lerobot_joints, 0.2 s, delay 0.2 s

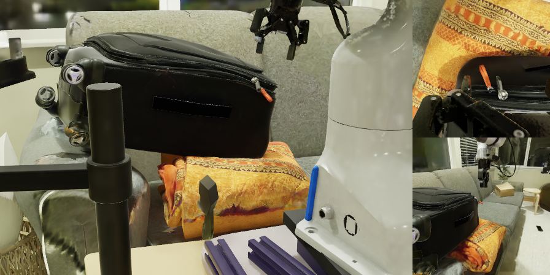R joints -17 40 1 -83 11 114 -31, 664 -141 399, -11 24 -96, -15 96 25, 89. Camera -523 345 607, 92 -24 -31, -26 -97 -1
{"j1.pos": -16.5, "j2.pos": 39.9, "j3.pos": 1.0, "j4.pos": -82.5, "j5.pos": 11.5, "j6.pos": 113.7, "j7.pos": -31.1, "grip.pos": 100}

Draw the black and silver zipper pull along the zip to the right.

{"done": true}
